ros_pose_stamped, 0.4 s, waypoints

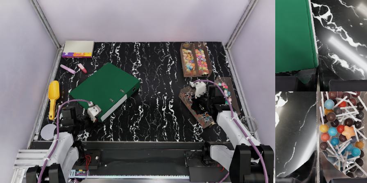R 252 -260 73, 59 34 -73, 47 -88 -3, 2. L 182 226 27, 52 -64 -57, -77 -64 2, 3. Camera -176 9 949, 51 2 -86, 1 -100 -2
right_pose: {position: {x: 0.2518, y: -0.2601, z: 0.0729}, orientation: {x: -0.904, y: -0.221, z: -0.352, w: 0.102}}
right_gripper: {position: 0.0019}
left_pose: {position: {x: 0.1815, y: 0.2261, z: 0.0270}, orientation: {x: 0.804, y: -0.371, z: 0.418, w: 0.205}}
left_gripper: {position: 0.0026}

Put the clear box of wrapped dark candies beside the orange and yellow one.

right_pose: {position: {x: 0.2632, y: -0.2595, z: 0.0923}, orientation: {x: -0.893, y: -0.229, z: -0.374, w: 0.098}}
right_gripper: {position: 0.0000}
left_pose: {position: {x: 0.1814, y: 0.2261, z: 0.0269}, orientation: {x: 0.804, y: -0.371, z: 0.418, w: 0.205}}
left_gripper: {position: 0.0000}
